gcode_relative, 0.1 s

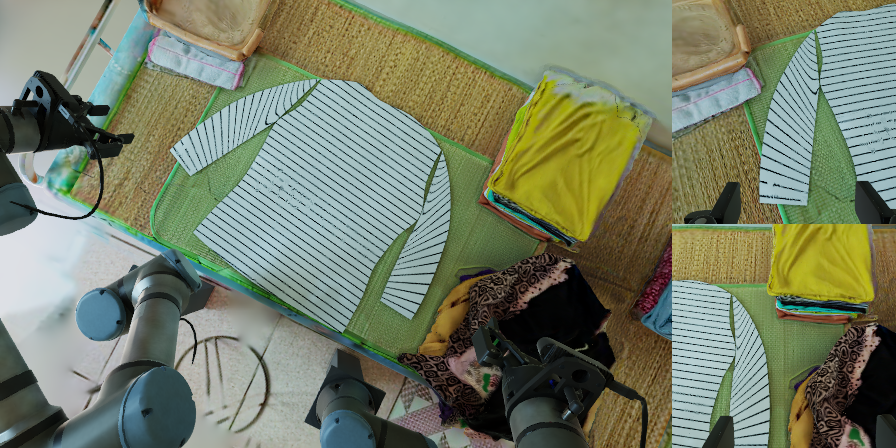R 360 -417 474, 49 -1 -87, 0 -100 1, 88. L 385 400 336, 48 -23 -85, -36 -93 6, 76. Camera 340 -108 1152, 7 4 -100, 45 -90 0

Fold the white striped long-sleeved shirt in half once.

T1 G91 G1 X-1.8 Y-11.9 Z9.9
T2 G91 G1 X2.1 Y5.9 Z-17.7 A-1.0 B-0.6 C-6.1 S56.8
